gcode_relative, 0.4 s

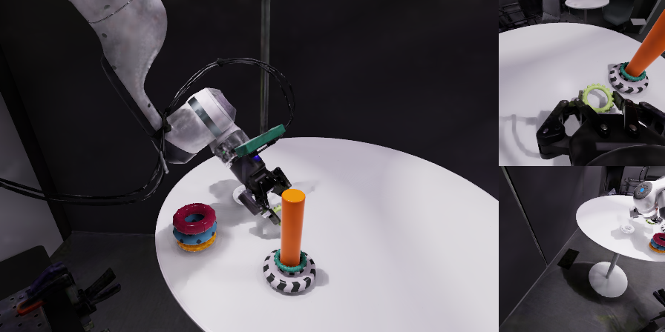R 622 -149 52, 11 -77 -63, -99 -12 -2, 65. Camera 189 -489 481, 60 63 -48, 72 -70 -2

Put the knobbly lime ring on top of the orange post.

G91 G1 X-14.8 Y-15.4 Z89.8 A-0.1 B0.0 C-0.3 S24.5
